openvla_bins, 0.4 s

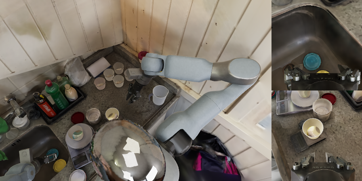R -42 61 998, -38 61 69, -31 -79 53, 29. L -496 367 1013, -11 9 99, 97 -19 12, 94. Camera 1200, 0 -55 -83

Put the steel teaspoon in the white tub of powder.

155 133 142 137 149 112 72 138 117 94 129 129 131 234
